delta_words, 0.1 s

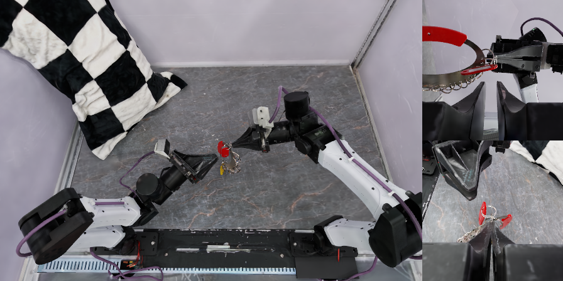R 49 715 391, -97 23 -3, -7 -16 98, 1. L -20 738 361, 71 -18 68, -15 -98 -10, 12. Camera 963, -3 87 49, 100 3 0

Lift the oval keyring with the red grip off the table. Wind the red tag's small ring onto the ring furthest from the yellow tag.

R right 5 up 4 away 23 tipnear 1 cw 6 close 1 L right 3 up 7 away 18 tipnear 5 ccw 9 tipright 3 close 1
